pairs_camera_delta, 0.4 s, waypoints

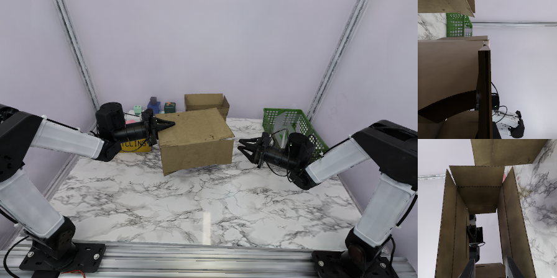R 119 20 716, -86 -32 39, -4 81 58, 28. L -127 -49 680, 91 -21 35, 6 -78 -62, 2. Camera 640, 5 -76 -64

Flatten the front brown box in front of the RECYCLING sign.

R: position x=+13 y=+16 z=-54 rotation rx=+1.4 ry=+13.4 rz=+10.8 grip=+15 | L: position x=+0 y=+0 z=+0 rotation rx=-0.2 ry=+0.2 rz=-0.1 grip=-2
